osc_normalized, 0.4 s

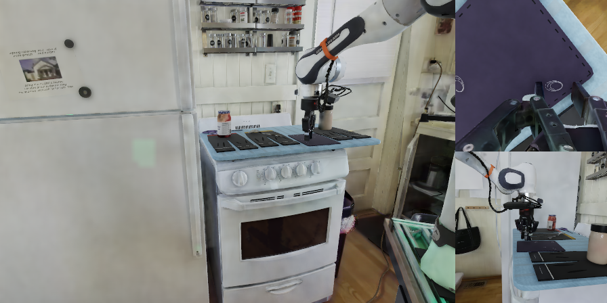R 388 392 75, -1 0 -100, -99 17 1, 35. Camera -641 331 311, 88 37 -28, 38 -92 -4

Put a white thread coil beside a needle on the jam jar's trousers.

[-0.001, -0.002, -0.085, 0.000, 0.000, 0.000, 0.21]
